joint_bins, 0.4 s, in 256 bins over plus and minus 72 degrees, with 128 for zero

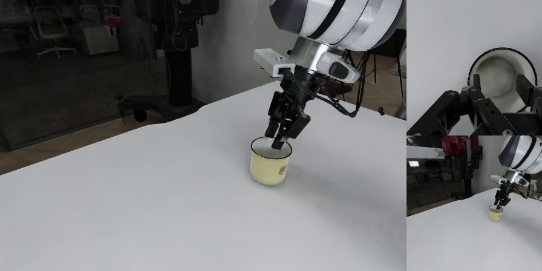R joints 4 27 -8 -126 48 153 79, 564 -17 115, 15 27 -95, 83 -56 -3, 49. Camera 288 402 421, 67 -52 -52, -62 -78 -2

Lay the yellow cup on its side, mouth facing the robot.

106 138 132 144 133 98 96 142
